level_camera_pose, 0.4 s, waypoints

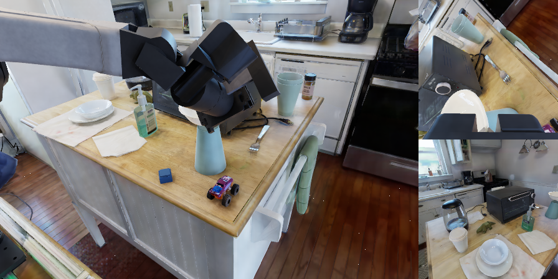R 8 239 453, 42 54 73, 33 66 -68, 2. Camera 423, -3 54 84, 100 5 0
R502560363542554573533566432002

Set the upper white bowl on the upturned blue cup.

R501565363540556573531567432000
